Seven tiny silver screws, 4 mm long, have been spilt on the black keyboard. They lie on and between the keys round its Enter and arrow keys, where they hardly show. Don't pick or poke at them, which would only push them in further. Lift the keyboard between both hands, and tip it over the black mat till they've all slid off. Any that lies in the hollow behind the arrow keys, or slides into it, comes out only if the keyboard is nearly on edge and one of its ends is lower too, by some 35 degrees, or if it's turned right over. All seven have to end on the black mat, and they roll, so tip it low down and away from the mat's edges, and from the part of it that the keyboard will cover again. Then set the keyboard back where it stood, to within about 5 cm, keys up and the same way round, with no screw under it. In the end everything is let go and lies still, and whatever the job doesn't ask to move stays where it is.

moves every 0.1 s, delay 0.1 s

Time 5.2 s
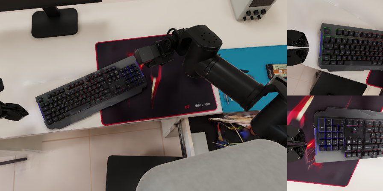C572 R503701350459590514461469587000e581623274 L388700293537593506547487413000e387588223

L486496496500498502500e499501493
L486497496500498502500e499503491
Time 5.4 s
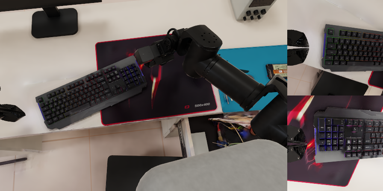C572 R503701350459590514461469587000e581623274 L385700292536593506548487413000e387588222

L489498495500498501500e500505490
L491499496e500508489
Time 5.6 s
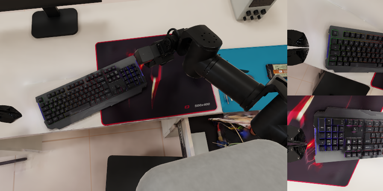C572 R503701350459590514461469587000e581623274 L382699291535593507549488414000e387588221

L493502497501498500500e500510489
L498504499e501511491
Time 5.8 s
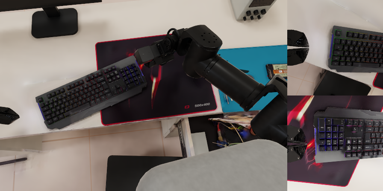C572 R503701350459590514461469587000e581623274 L381699289535594507550488414000e387590219

L502506499e501511494
L507506502501500498500e502513497
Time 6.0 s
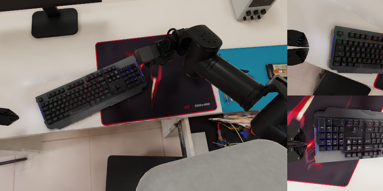C572 R503701350459590514461469587000e581623274 L380700289534594507551488415000e387592217

L511507505e502514499
L512508507501501498500e503514502
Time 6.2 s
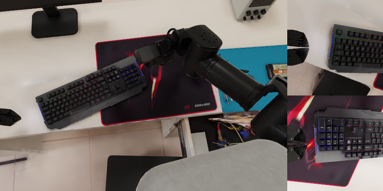C572 R503701350459590514461469587000e581623274 L382702289536593508550488414000e387595217

L515507509500502497500e503513504
L514506510500502498500e503512505
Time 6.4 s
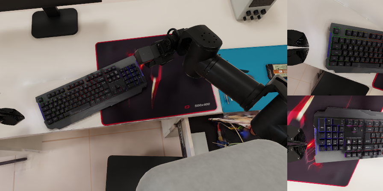C572 R503701350459590514461469587000e581623274 L384704290537593507549487414000e388597217

L513504510501502498500e503510504
L512503509e502508504
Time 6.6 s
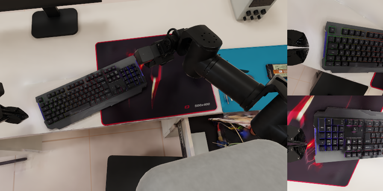C572 R503701350459590514461469587000e581623274 L387705292538592507548486413000e388600218

L509503507e502506504
L505501505e501503503
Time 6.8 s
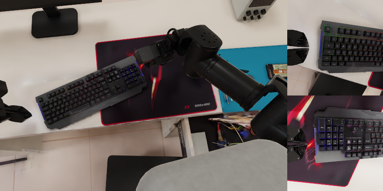C572 R503701350459590514461469587000e581623274 L389706293539592506547486413000e389601218

L502500503e500501502
L500499502
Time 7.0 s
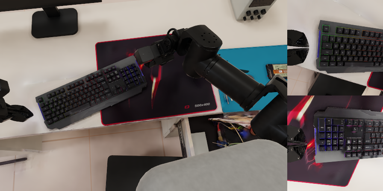C572 R503701350459590514461469587000e581623274 L390706293540592506547486413000e389602219

hold
hold
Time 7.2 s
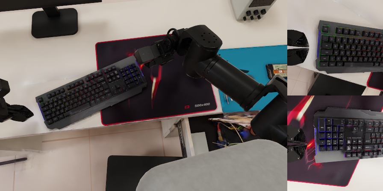C572 R503701350459590514461469587000e581623274 L390706293540592506547486413000e389602219

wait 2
R502505500 L500501501500501500500
R503509500 L500503501
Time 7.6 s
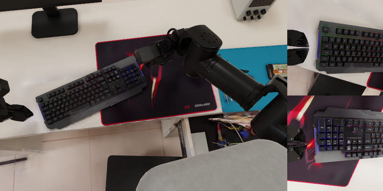C572 R503701350459590514461469587000e581623274 L390706294539592507547486413000e389601219

R504519499501500499500 L501510501
R502527498 L502516501
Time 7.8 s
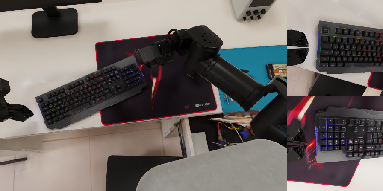C572 R504703351459590515461468587000e581623274 L390707294539592506546486412000e389603219

R499528495 L504520502
R498525496 L505520503
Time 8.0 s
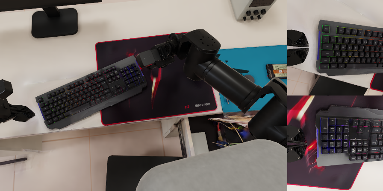C572 R504708351459590515461468586000e579624274 L390710294539592506546486412000e391607219

R494515495 L508513504
R491508493 L510505505
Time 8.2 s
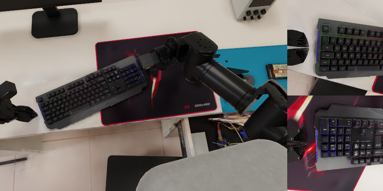C572 R504712350459590515461468586000e577625273 L391714294539592506546486412000e392610220

R488502492 L511500506
R485501491 L513499507501501499500
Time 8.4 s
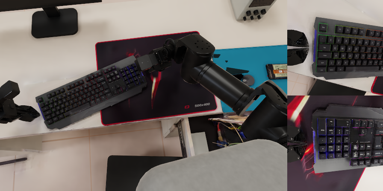C572 R502713349460590515461468587000e576625273 L393715295539592506546486412000e392611220

R484499490499498501500e497497502 L513498506502501498500
R484498490499497502500e498496503 L513497506502501497500
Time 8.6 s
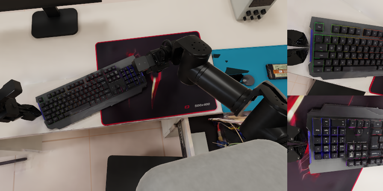C572 R500712349460590515461468587000e575625273 L395714296539592506546486412000e392611220

R487498491499497502500 L512498506502501497500
R487498491499497502500 L511498505502501497500
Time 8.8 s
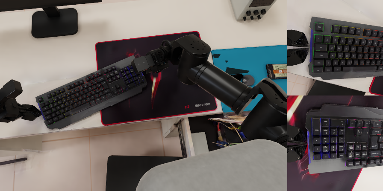C572 R500713348460590515461468587000e575624273 L395714296539592506546487412000e392611220

R487498491499497502500 L511498505502501497500
R487498492499497502500 L512498505502501497500
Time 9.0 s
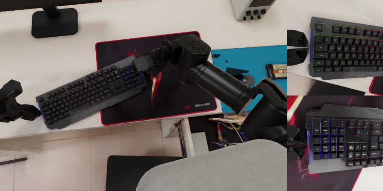C572 R500713348460590515461468586000e575624274 L395714296539592506546487412000e392611220

R487498492499498502500 L512498505501501497500
R487498492499498502500 L511498505501501497500
